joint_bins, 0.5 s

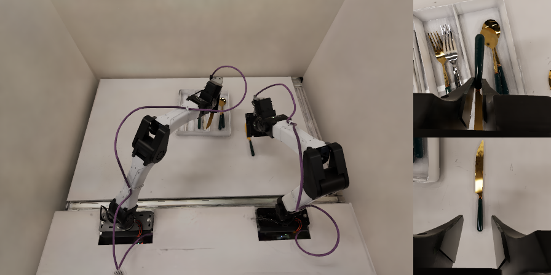R joints 15 88 56 -24 6 9, 350 -226 102, 57 4 -82, 7 -100 0, 44. L joints -38 137 115 -20 -15 -17, 507 -51 98, 73 -25 -64, -28 -96 5, 10. Camera -186 10 954, 52 -2 -86, -3 -100 1

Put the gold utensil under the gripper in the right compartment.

128 140 113 154 128 128 142 127 155 149 128 114 114 0
